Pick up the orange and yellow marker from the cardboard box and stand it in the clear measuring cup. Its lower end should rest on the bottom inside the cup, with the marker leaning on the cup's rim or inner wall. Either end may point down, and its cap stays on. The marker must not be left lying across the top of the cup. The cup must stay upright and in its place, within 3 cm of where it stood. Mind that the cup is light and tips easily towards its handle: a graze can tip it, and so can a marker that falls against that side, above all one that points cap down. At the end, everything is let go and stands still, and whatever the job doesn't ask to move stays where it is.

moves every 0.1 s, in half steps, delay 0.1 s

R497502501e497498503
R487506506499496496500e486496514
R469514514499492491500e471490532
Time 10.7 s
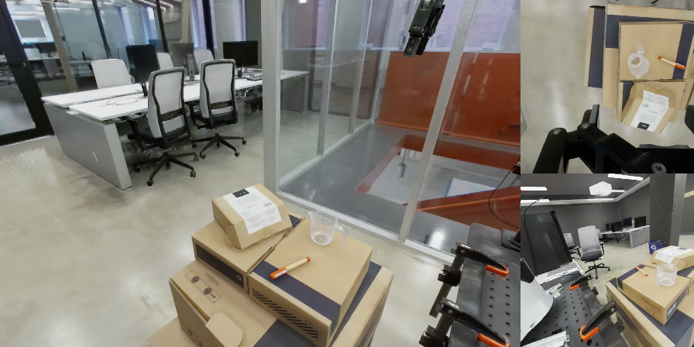C527 R584514414486599510437499422084e654447305

R447524523500486483500e449486554
R422534533500478477500e425484577
R399546544500472470500e399484597
R379560548498466463500e373492611
R361578550498462459500e350502620
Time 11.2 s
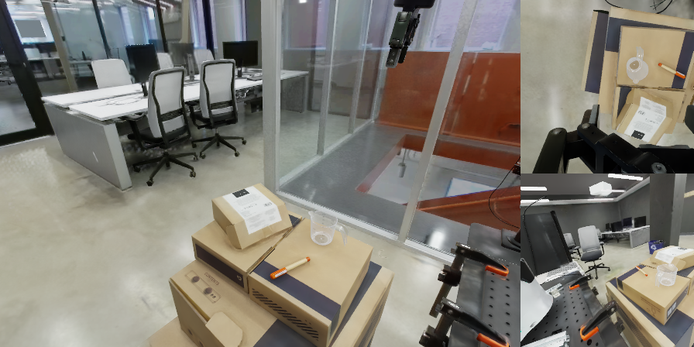C527 R573520416494600508445504417084e646446313

R344598544497456456500e330518624
R331618533497452454500e314538622
R321636518496450452500e303560616
R318656504496448452500e297584603
R317672487496446452500e290606586
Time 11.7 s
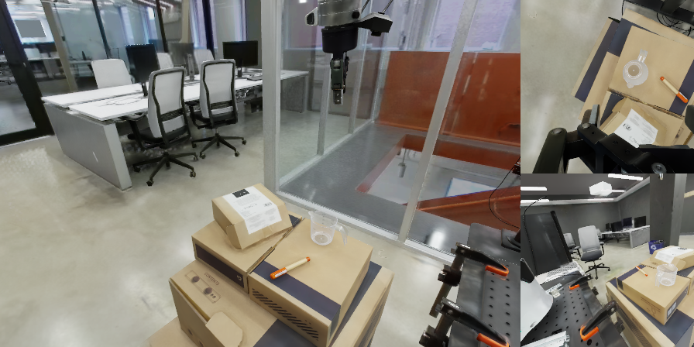C527 R544541418516598509472513405084e619449331

R322688470495444454500e293628568
R332700452495444454500e301648549
R347708436497446456500e315664531
R366712424496448458500e331674514
R386710416495450460500e351680499
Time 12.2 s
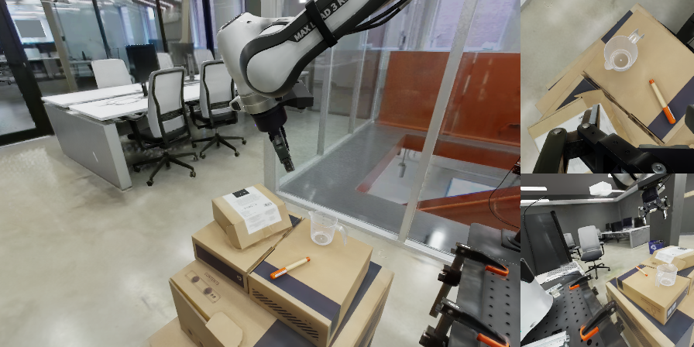C527 R514579405538591515509512401084e585470341

R406704413496454464500e374680489
R427690414496458469500e397676480
R446674421498462471500e418664475
R462650429496466475500e437648473
R472622443497472480500e454628475
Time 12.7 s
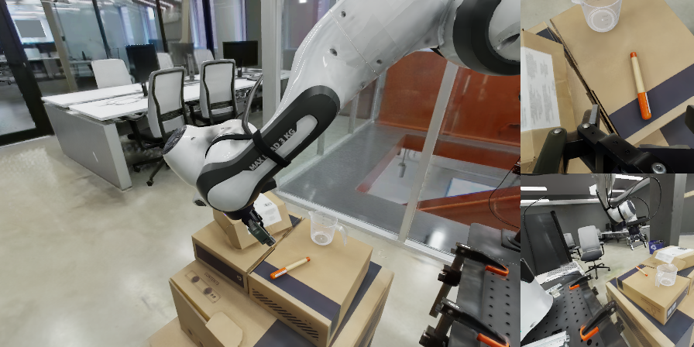C527 R500617384550583524537505407084e564498337

R479590458497478484500e469602480
R485554477500486489500e481572487
R487522495501490492500e491544497
R489500507499494496500
R492490510
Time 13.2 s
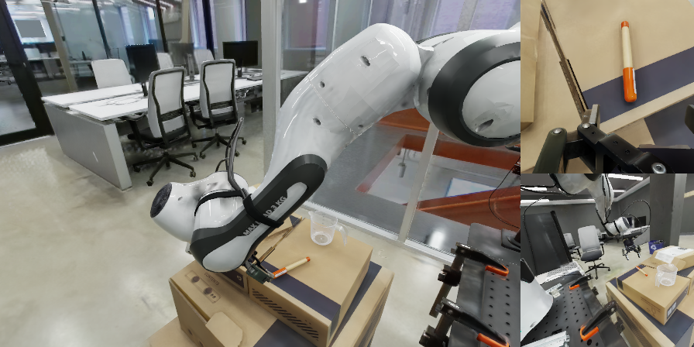C527 R498634376554579529547501412084e559513334

R495488509
R497490508
R498492506
R499496504
hold
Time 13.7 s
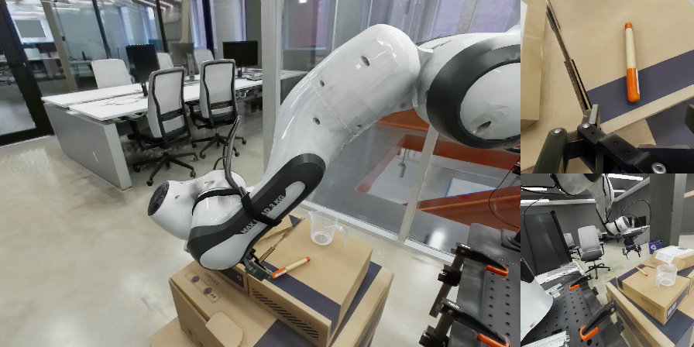C527 R497632377554579529548500412084e559513334

hold
hold
hold
hold
hold
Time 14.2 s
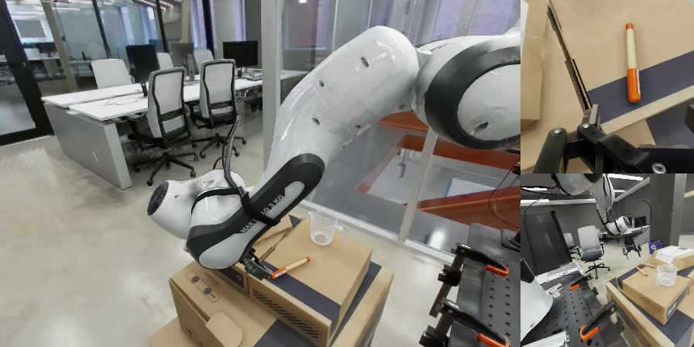C527 R497633377554579529548499412084e559514335

hold
hold
R517514506501500498460
R535530510501498498460
R535530510500498500460
R538538514502498501468
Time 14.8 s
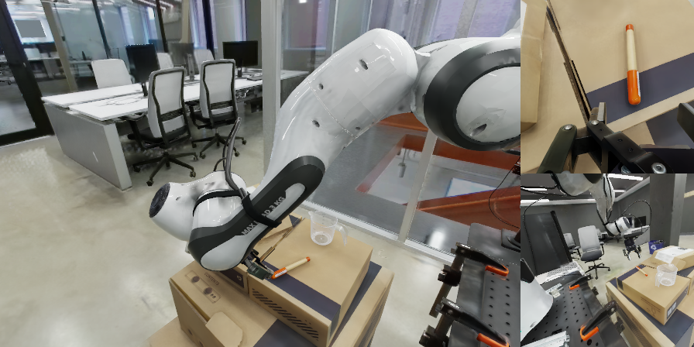C527 R499634378555578529548499412068e559514335

R533540514501498503477
R531538515501498504485
R527536514502498505494
R523530513
R519524511
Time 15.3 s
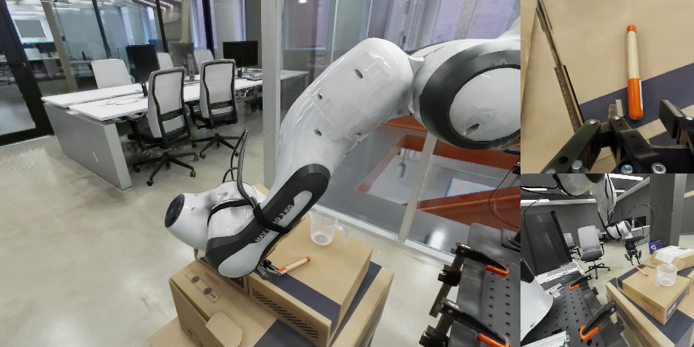C527 R504641380555578530550498413039e559515337

R517520511
R516520510502502505500
R516520510502502505500
R515520512502502505500
R511516510504502506500
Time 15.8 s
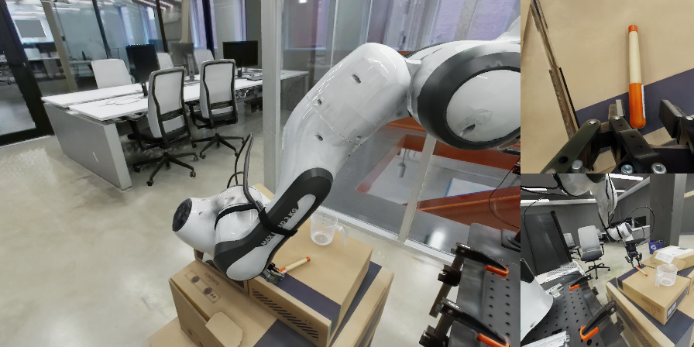C527 R507644381555578529550497414039e560515337

R508512507504502506500
R506508506504502506500
R505506504504502506500
R505504504504502506500
R505502504
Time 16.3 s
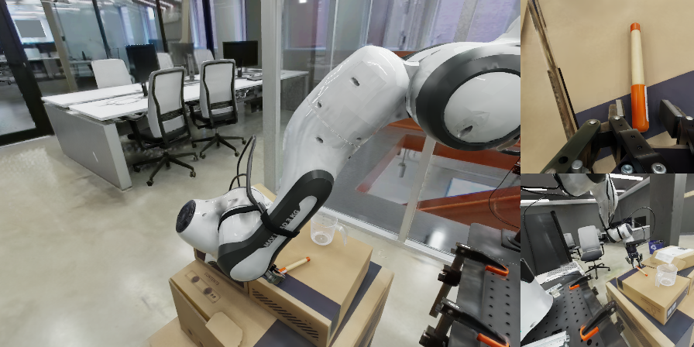C527 R508646381554579530550498414039e560516338

R506496502
R504496501
R504496499
R504496499
R501496498
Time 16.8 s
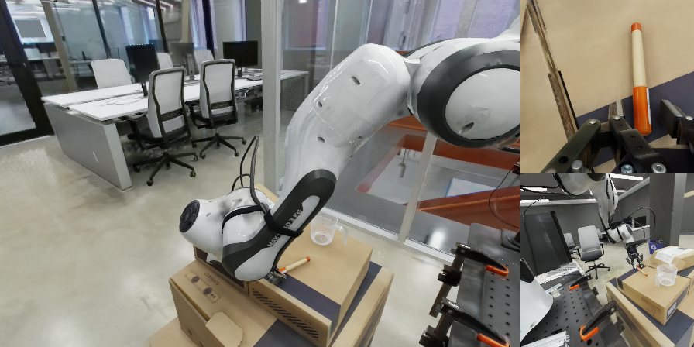C527 R508646382553579530549500413039e560514338

R499496497
R497496497
R496496499
hold
hold
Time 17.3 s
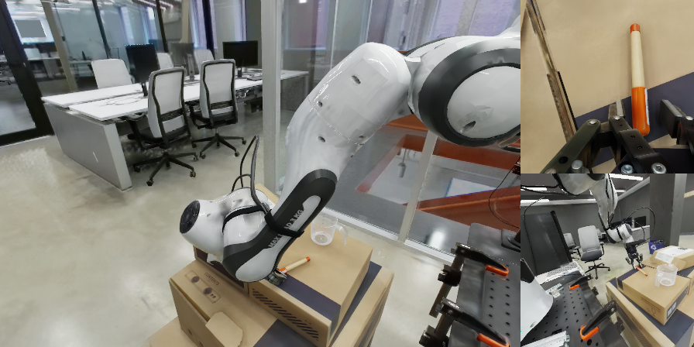C527 R508646382553579531550500413039e560514337

hold
hold
hold
R502500501501500498460
R502500501501500498460
R502500501501500498463
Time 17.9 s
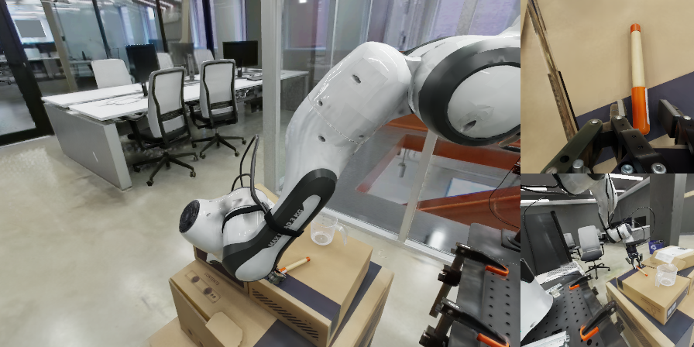C527 R508646382553579531550500413032e560514337

R502500501501500498472
R500500500501500498481
R500500500501500498484
R500500500500500500484
R498502499500500500484
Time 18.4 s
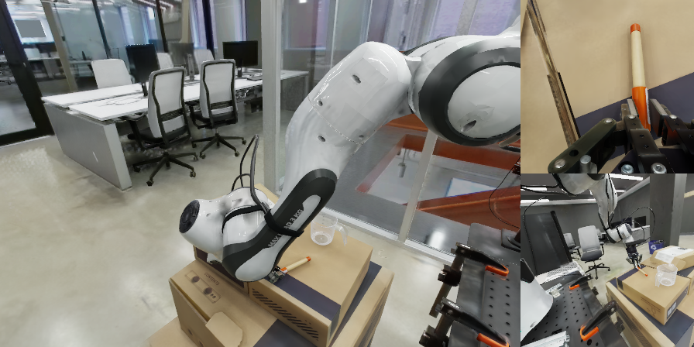C527 R508646382554579531550500413016e560514337

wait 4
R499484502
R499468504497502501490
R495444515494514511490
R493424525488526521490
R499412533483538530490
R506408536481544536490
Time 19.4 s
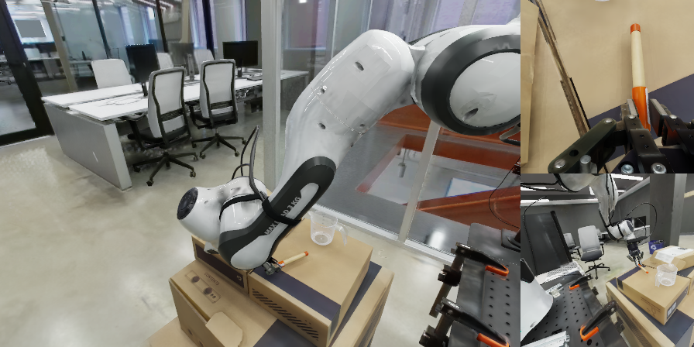C527 R506639385552581528545502411016e561510339

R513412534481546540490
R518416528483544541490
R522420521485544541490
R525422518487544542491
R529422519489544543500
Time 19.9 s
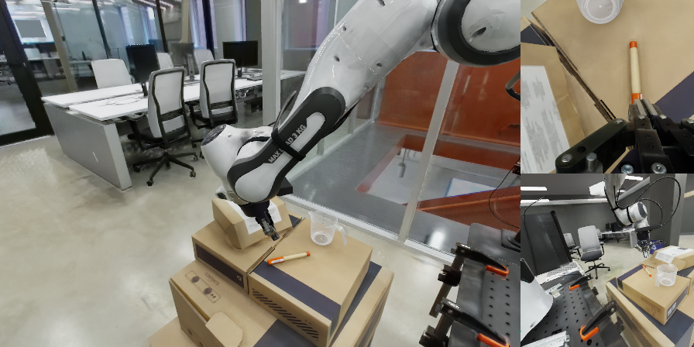C527 R507624396538592510520502402000e570494348

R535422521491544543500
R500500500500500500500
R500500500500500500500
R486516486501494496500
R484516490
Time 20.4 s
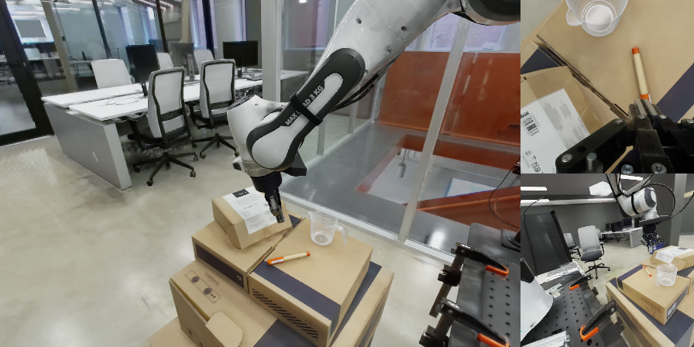C527 R510616401527596503506502400000e578484352

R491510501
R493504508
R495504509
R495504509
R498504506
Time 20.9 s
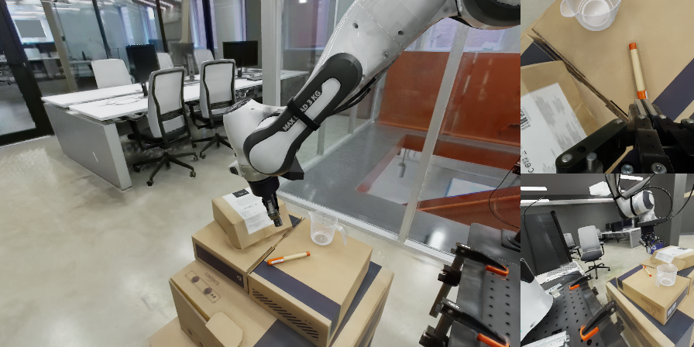C527 R508617400528596504507502400000e577485351

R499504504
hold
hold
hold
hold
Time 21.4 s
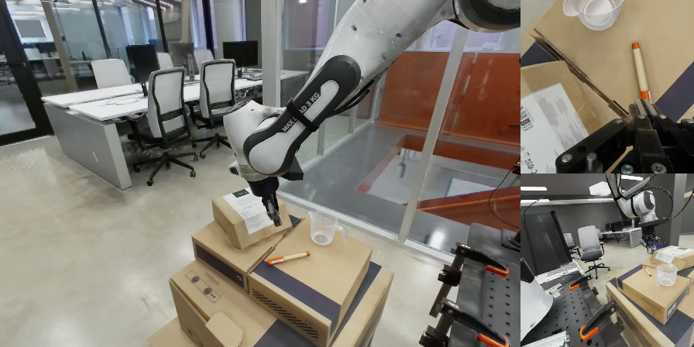C527 R508618401528596504506502400000e576486352

hold
R491506490499496497514
R483514483498494493513
R472526473499488485524
R459536466499484480515
R450544463500480477526
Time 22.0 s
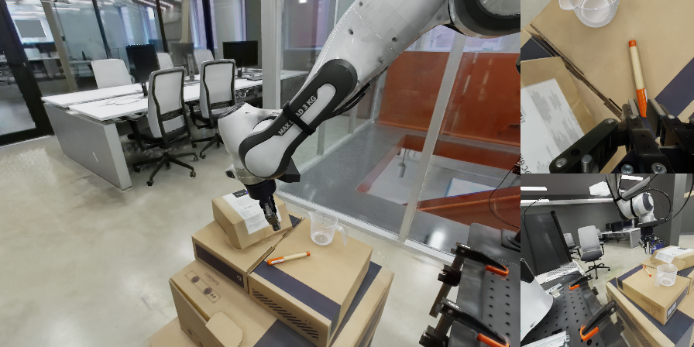C527 R507619398531595504509501400017e575489351

R445546463502480477519
R456538475502484482511
R461532484501486485509
R469526491501488485507
R474520495500488487500
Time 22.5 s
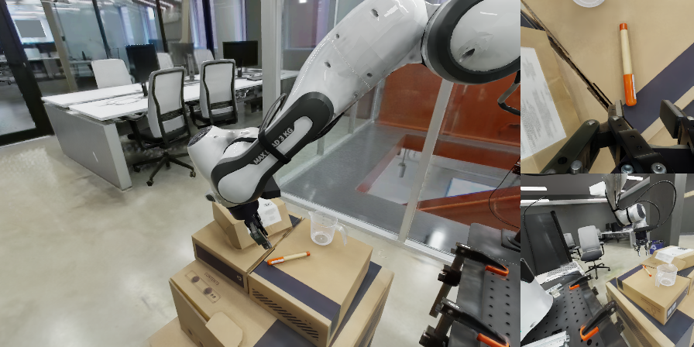C527 R499626391541591508518501402044e567502348

R477518494500488489500
R477516492499486491500
R484510496498488493500
R489512496498488493500
R492512497499488491500
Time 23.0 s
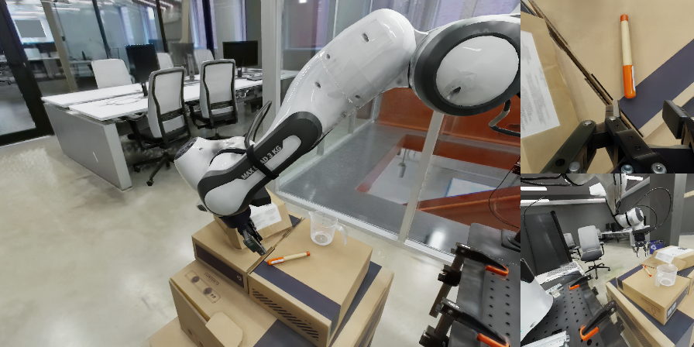C527 R496629390545589510521500402046e564510346

R492514497499488491500
R493516495499488491500
R494512498500490494500
R496506501499490496500
R497500501499492496500
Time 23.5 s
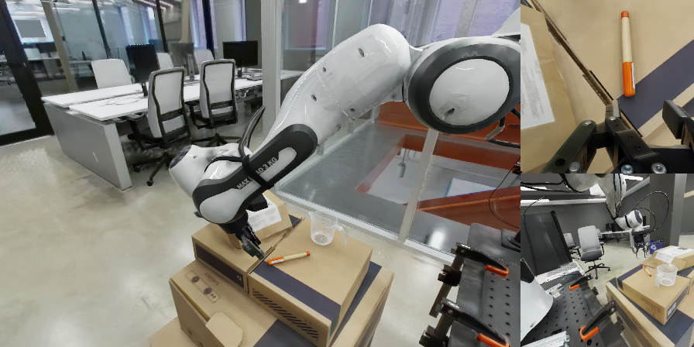C527 R495632389547587512524500403046e562515345

R497496501499492497500
R499496502499492497500
R500496500499492497500
R500498500499494497500
hold
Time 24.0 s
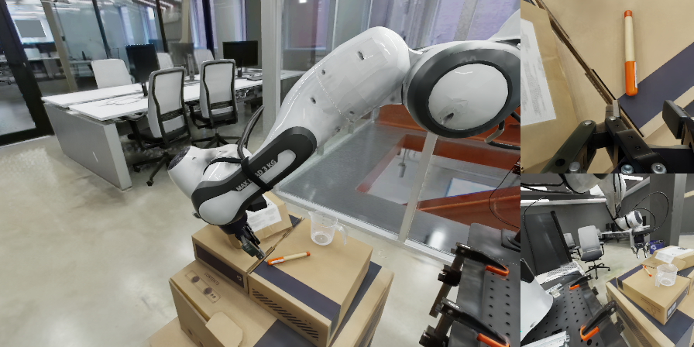C527 R495632389548587513526500403046e562516345

hold
hold
hold
hold
hold
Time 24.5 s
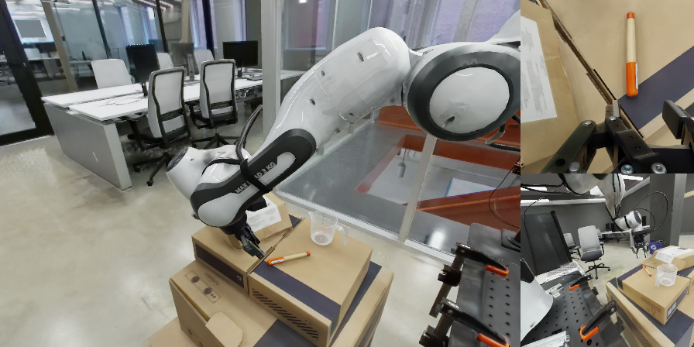C527 R495632390548586514528500404046e562516344

hold
hold
hold
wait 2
R519516505500500500494
R538530512500500500494
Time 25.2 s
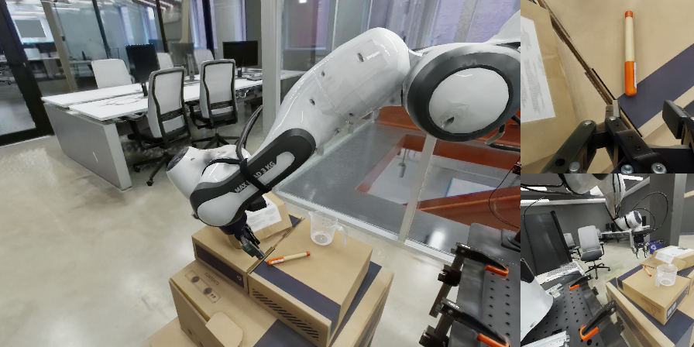C527 R495632389548587513527499404045e562516344

R536530511500500500495
R538540512
R533540510
R531540509
R527536508
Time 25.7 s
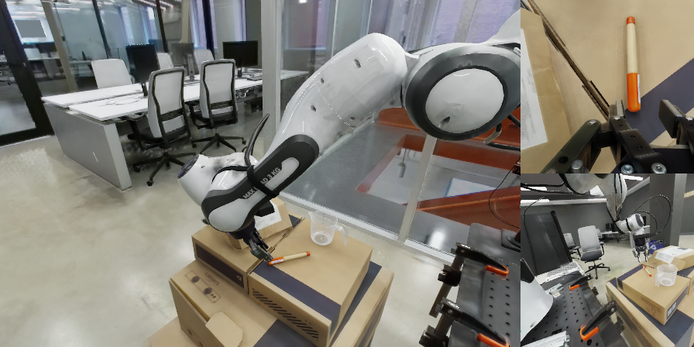C527 R501638391550586512526498404039e562516346

R521532506
R518526504
R513522505
R511522504
R511520506
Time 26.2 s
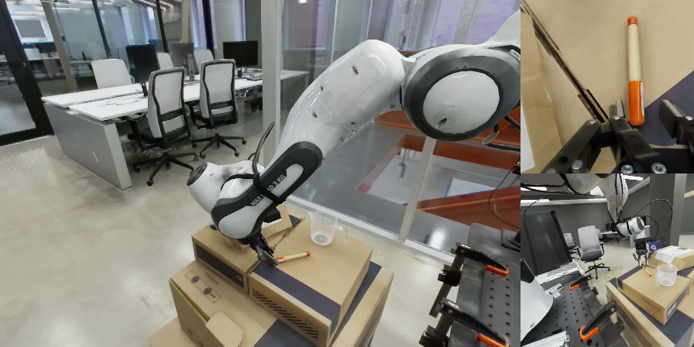C527 R505643392550586511526498404039e563517347

R511522506
R509518505
R507514505
R505508504
R503506503
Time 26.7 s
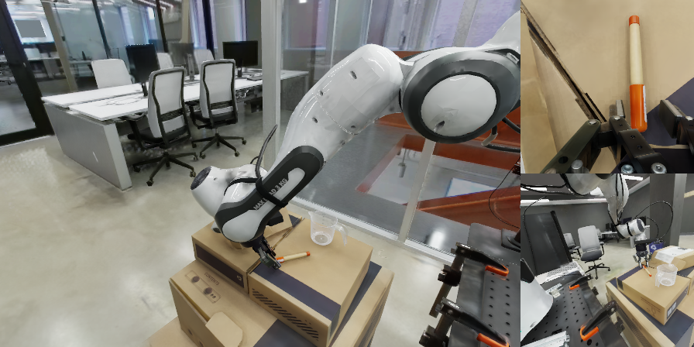C527 R506645392550586511526497403039e563517347

R501504503
R501504503
R503502503
R504498501
hold
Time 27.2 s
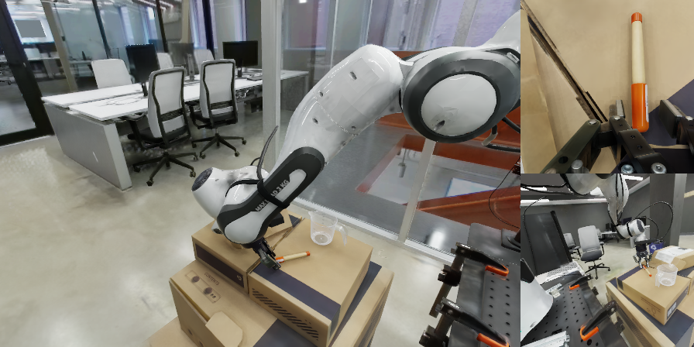C527 R506646392549586512527498404039e563517347

hold
hold
hold
hold
hold
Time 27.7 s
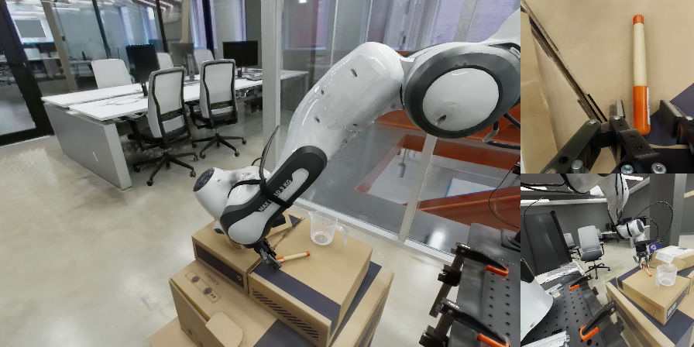C527 R507646393548587514527500404039e563516347

hold
hold
hold
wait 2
R500498500500500500460
R499498502500500500460
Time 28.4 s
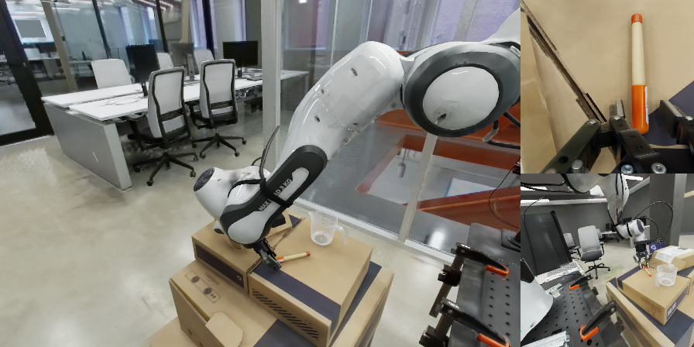C527 R506646392548587513527499404038e563516347

R502500501501500498463
R502500501499500497473
R502502501499500497481
R502502501499500497484
R500502500500500500484
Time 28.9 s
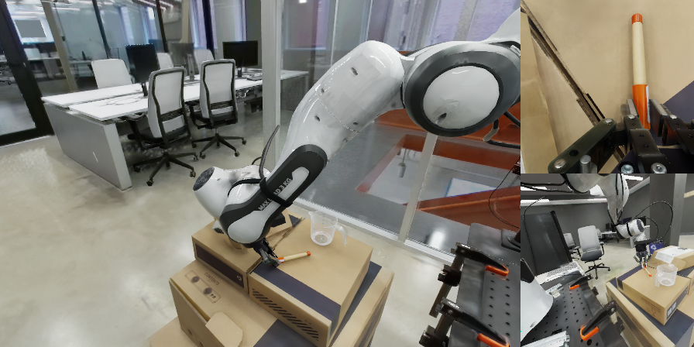C527 R506646392548587513527499404016e563515348

R499502502500500500484
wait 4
R499486502
R499470502
R502444501496498511490
R504420501492496523490
R511402500488494532490
R521392495486494538490
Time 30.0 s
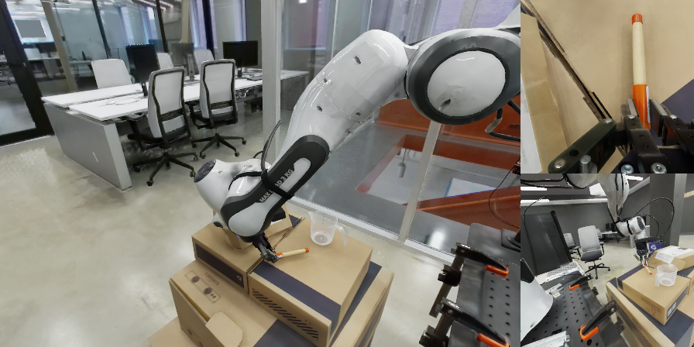C527 R505641394544589513527501404016e565510348

R533388491484492539490
R541390485484492539490
R547394483484492539490
R548398483483492541490
R551400489483492541490
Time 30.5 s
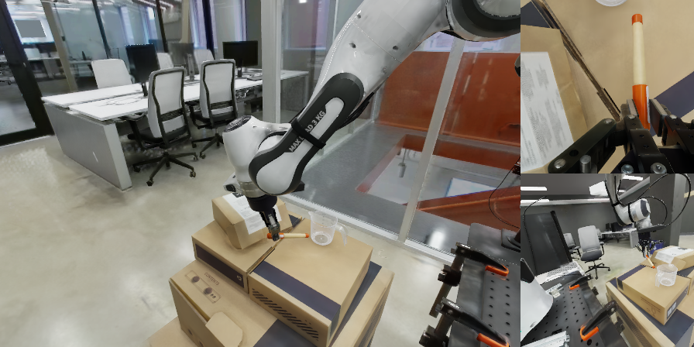C527 R506624397522597507530500405016e577487353

R553402494483492541490
R557406501485492541490
R559408507487490542490
R564414512487490542490
R566418517488492540490
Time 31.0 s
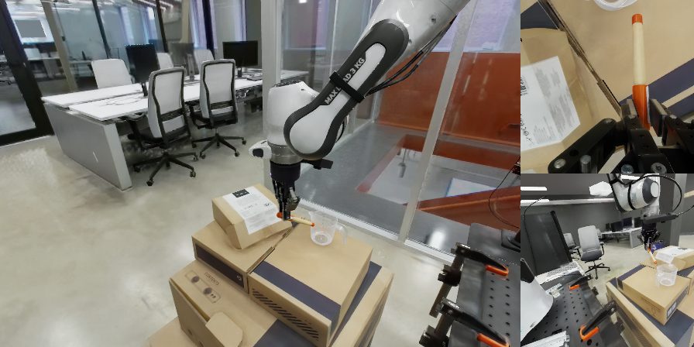C527 R513609399498600497533498406016e594471356

R568428524489492541490
R570434530489492541490
R573446535491492542490
R571456538492492540490
R557470531495494530490
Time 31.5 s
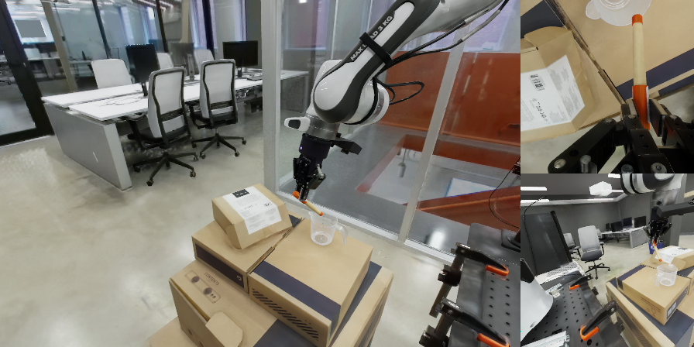C527 R524598405474595485537496407016e612463359

R547480528497496525490
R537486520498496523490
R531488515499496521490
R529490515498496518490
R525494513499496515490
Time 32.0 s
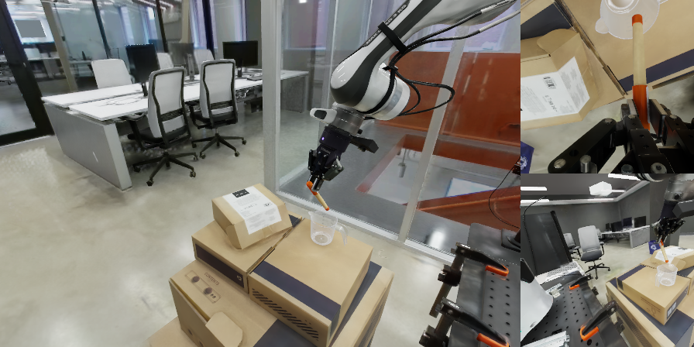C527 R533595410460590481539498408016e622461362

R519496511497496514490
R514498509497496514490
R514500509497496514490
R513500511498498512490
R511500510498498512490
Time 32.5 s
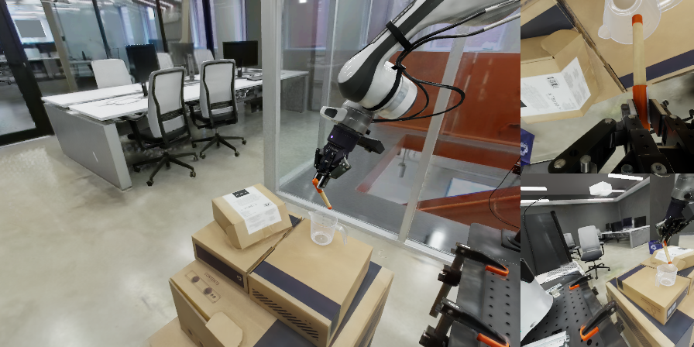C527 R536594413454586479540498408016e627462363

R506498506499498508490
R502496505500498506490
R499496504
R497494503
R497494503
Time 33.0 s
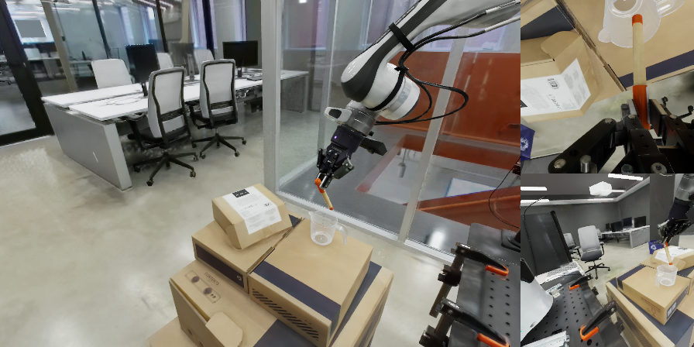C527 R538595413453585477541498409016e629462365

R497496503
R499496504
R501496504
R501498504
hold
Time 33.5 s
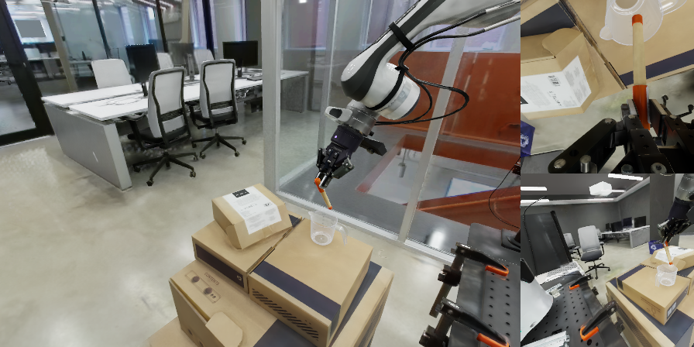C527 R538594414451584477541499409016e629463365

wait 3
R497520497
R495540496
R492562497
R493580502
R494592506
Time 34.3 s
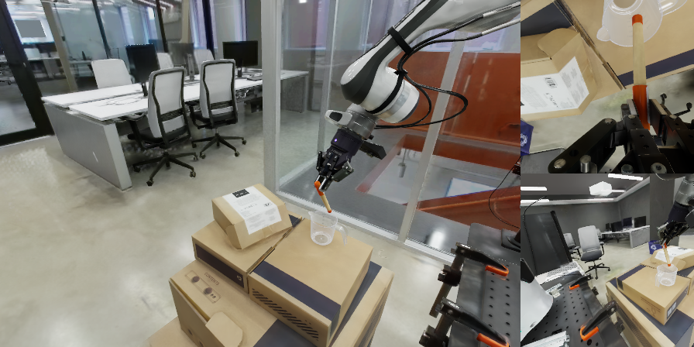C527 R537597412451584476541498409016e629465367

R495592509
R496574511
R498564512
R498556512505498498490
R500552513505498498490
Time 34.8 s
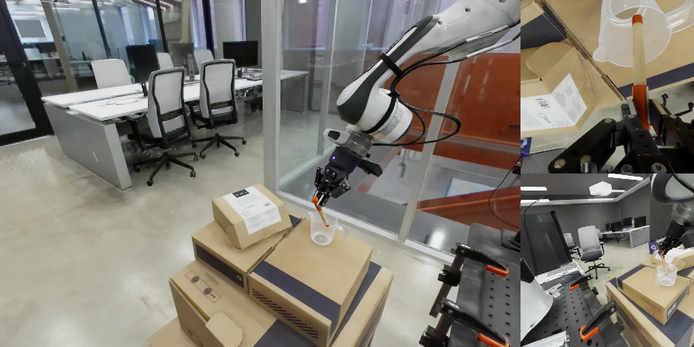C527 R537609412449583475541497409016e628472375

R500548511506498496490
R500542511508498496490
R500538511508498495490
R501536509508498495490
R503536510506498494490
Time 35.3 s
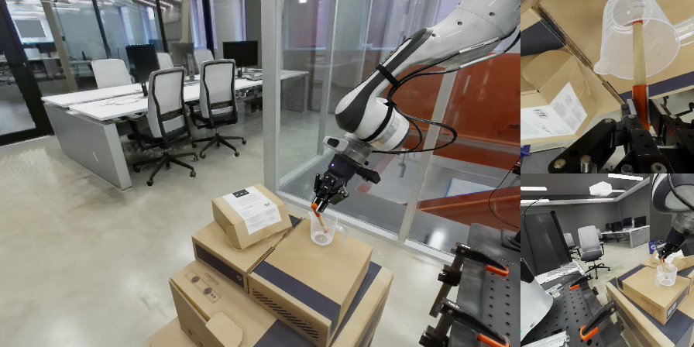C527 R536615412449582475541498409016e628476379

R503536510506498494490
R503534510506500494490
R503528510508500495490
R504524508508498496490
R504520508506498496490
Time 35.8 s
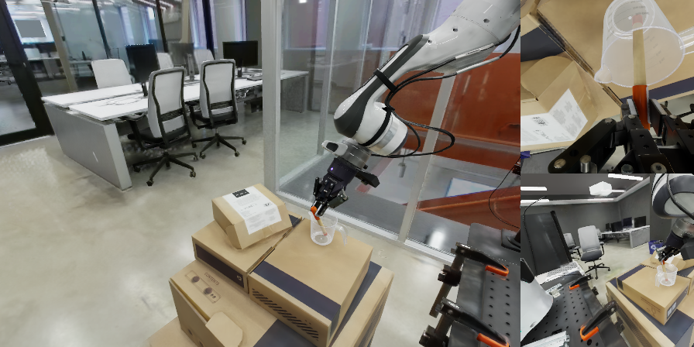C527 R536618412449582475540498409016e628479380

R504516508506498496490
R504516508506498494490
R504514506506498494490
R502514505506500496490
R501510503
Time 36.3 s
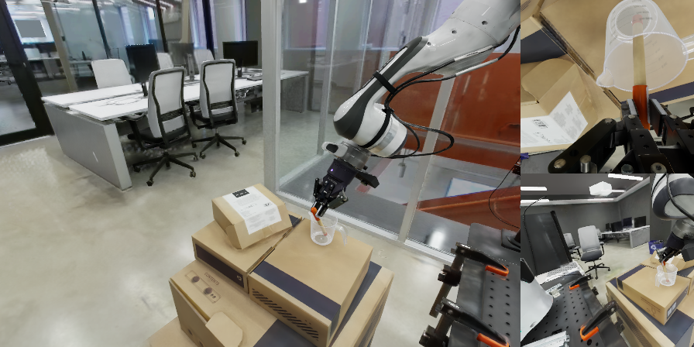C527 R537619413450583476542499409016e627479380

R502506501
hold
hold
hold
hold
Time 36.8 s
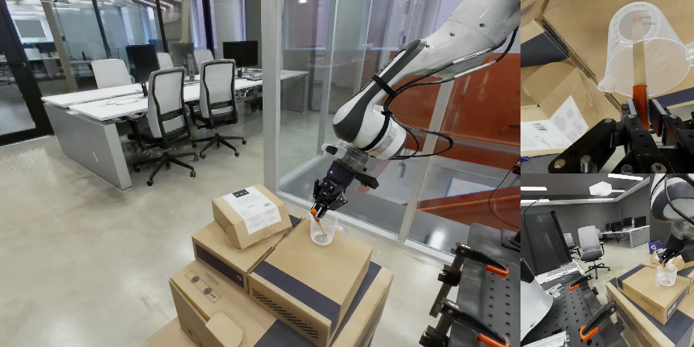C527 R537620413450584478541500409016e627480381

hold
hold
hold
hold
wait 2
R501498498500498500516
